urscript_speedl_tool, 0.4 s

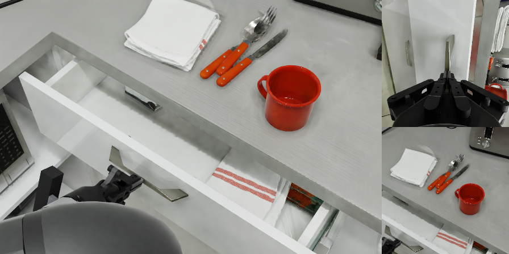R -105 819 480, 51 50 70, 29 -87 40, 1. Camera 750, 0 80 59, 100 0 0

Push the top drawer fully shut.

speedl(in_tool([0.000, 0.026, 0.045, 0.00, 0.00, 0.00]), a=5)
rq_move(255)
